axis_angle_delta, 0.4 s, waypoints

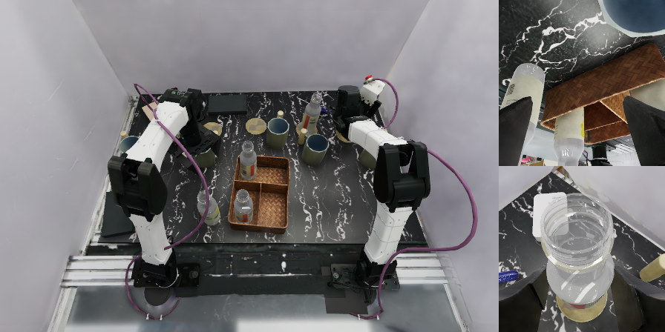R 554 -361 151, 67 -68 -29, -71 -70 -1, 59. L 332 199 144, -2 0 -100, 76 -65 -2, 91. Camera -98 44 853, 50 1 -86, 1 -100 -1

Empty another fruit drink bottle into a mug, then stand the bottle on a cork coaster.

right position: -0.1 0.1 0.4; rotation: -0.95 -0.05 -0.32 1.4; gripper: 1.8
left position: 0.0 0.0 0.0; rotation: -0.26 -0.94 0.23 0.1; gripper: 9.1
